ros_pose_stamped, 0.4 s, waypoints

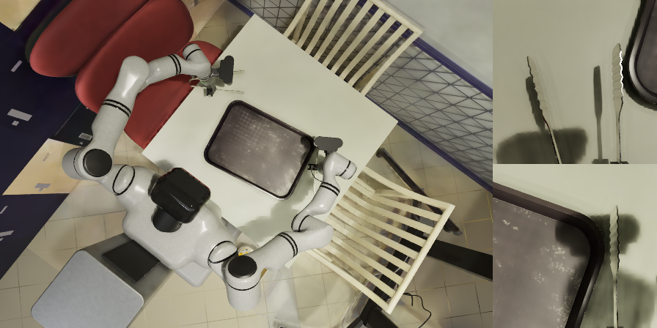R 410 -294 53, 4 2 -100, 50 -87 0, 2. L 424 244 55, 7 -2 -100, -88 -47 -5, 3. Camera 177 -100 1261, 6 4 -100, 60 -80 1
right_pose: {position: {x: 0.4098, y: -0.2944, z: 0.0532}, orientation: {x: -0.966, y: -0.258, z: -0.023, w: 0.006}}
right_gripper: {position: 0.0024}
left_pose: {position: {x: 0.4244, y: 0.2440, z: 0.0550}, orientation: {x: -0.857, y: 0.515, z: -0.036, w: 0.009}}
left_gripper: {position: 0.0027}

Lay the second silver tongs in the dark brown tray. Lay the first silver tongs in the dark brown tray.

right_pose: {position: {x: 0.4095, y: -0.2938, z: 0.0637}, orientation: {x: -0.913, y: -0.407, z: -0.022, w: 0.010}}
right_gripper: {position: 0.0000}
left_pose: {position: {x: 0.4234, y: 0.2423, z: 0.0659}, orientation: {x: -0.787, y: 0.616, z: -0.036, w: 0.003}}
left_gripper: {position: 0.0000}
